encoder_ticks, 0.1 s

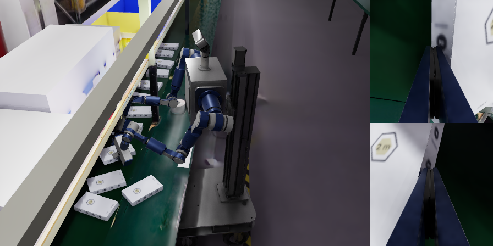R joints -73 100 88 -85 27 77 -29, 587 -48 66, 37 59 -72, 58 -75 -31, 0. L joints -105 -114 111 -94 -5 92 -49, 539 71 58, 22 -50 -84, 35 -76 54, 0. Torso joints 513. Base. Camera 326 1564 1305, -9 -82 -56, -99 11 0
1213,3181,3051,1077,2355,2920,1720,0,854,747,3308,983,1988,3093,1486,0,513,0,0,2048

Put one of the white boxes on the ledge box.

1222,3180,3054,1085,2365,2932,1714,0,856,748,3308,975,1980,3089,1496,0,513,0,0,2048
